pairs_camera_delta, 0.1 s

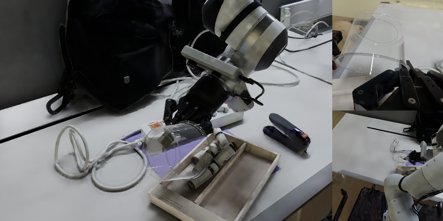R -1 62 658, -66 69 -29, -69 -42 58, 6. Camera 544, 0 -84 -55

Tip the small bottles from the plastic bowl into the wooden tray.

position x=-1 y=+1 z=+1 rotation rx=+0.0 ry=+0.3 rz=-0.2 grip=-6
